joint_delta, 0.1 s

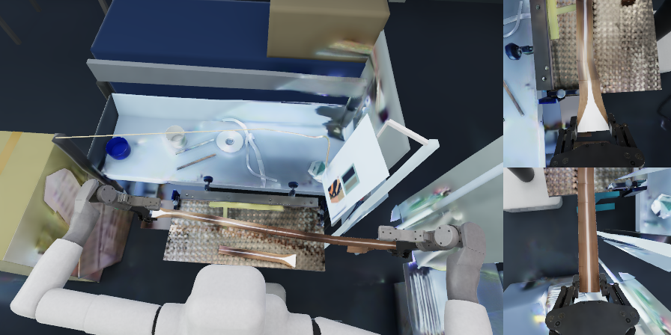R joints 29 115 -38 -92 34 -12 79, 289 -504 220, 12 23 -97, 99 -6 11, 32. L joints -124 84 132 -94 -29 2 -74, 375 369 118, 9 -43 -90, -99 0 -10, 48. Camera 36 -34 1229, 46 3 -89, 7 -100 1

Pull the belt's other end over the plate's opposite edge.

R455496496508515478470489 L504502505509511494500488
